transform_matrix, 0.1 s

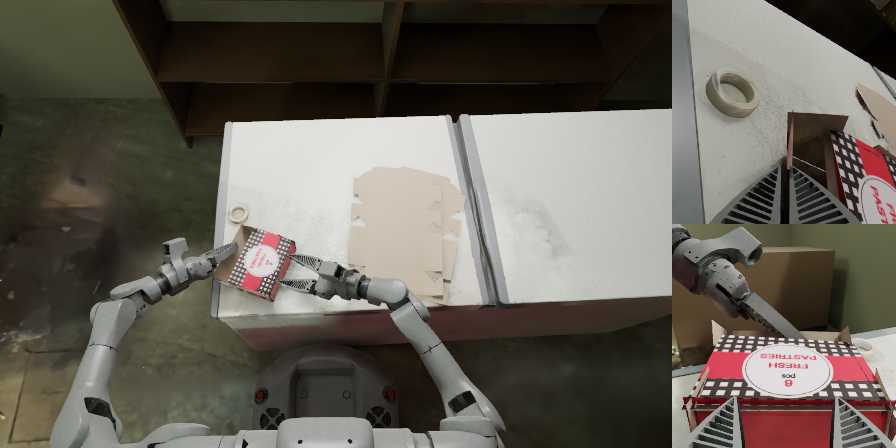R 455 110 85, 33 87 -36, 93 -35 0, 70. L 541 276 51, 60 -63 -49, -27 -74 62, 3. Camera 68 -1 1304, 40 -3 -92, -2 -100 2
right matrix: 0.125 0.935 0.332 0.455 0.342 -0.355 0.870 0.110 0.931 0.005 -0.365 0.085; gripper: 0.070
left matrix: 0.750 -0.273 0.602 0.541 0.238 -0.739 -0.631 0.276 0.617 0.616 -0.489 0.051; gripper: 0.003

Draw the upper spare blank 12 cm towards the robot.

right matrix: 0.136 0.933 0.333 0.454 0.351 -0.360 0.864 0.103 0.927 -0.001 -0.376 0.079; gripper: 0.069
left matrix: 0.750 -0.273 0.602 0.541 0.238 -0.738 -0.631 0.276 0.617 0.617 -0.489 0.051; gripper: 0.000
